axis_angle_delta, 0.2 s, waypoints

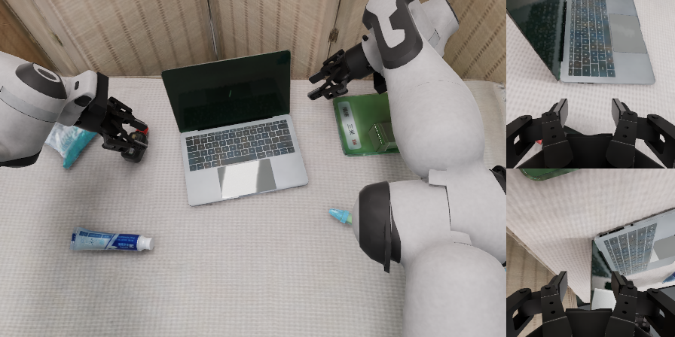R 748 -64 107, -13 72 -68, -98 -1 18, 52. L 550 338 105, 10 -62 -77, -94 -31 13, 52. Camera 144 -18 886, 41 9 -91, 15 -99 -3

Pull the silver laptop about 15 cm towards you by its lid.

right position: -0.1 -0.3 -0.1; rotation: 0.01 -0.82 0.57 0.1; gripper: 5.2
left position: 2.7 0.2 -0.4; rotation: -0.99 0.08 0.13 1.3; gripper: 5.2
